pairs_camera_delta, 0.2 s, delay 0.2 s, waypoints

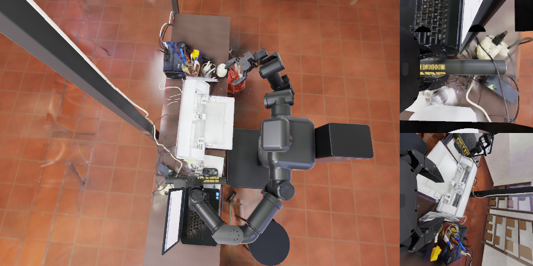R 171 -360 1207, -77 40 51, -36 -92 18, 108. L -54 332 1298, -4 21 98, 1 -98 21, 48. Camera 1367, 0 -21 -98

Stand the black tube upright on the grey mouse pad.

R: position x=-3 y=+12 z=-17 rotation rx=+0.3 ry=-1.4 rz=-10.7 | L: position x=+36 y=-1 z=-5 rotation rx=+0.0 ry=-0.1 rz=+0.1 grip=-43
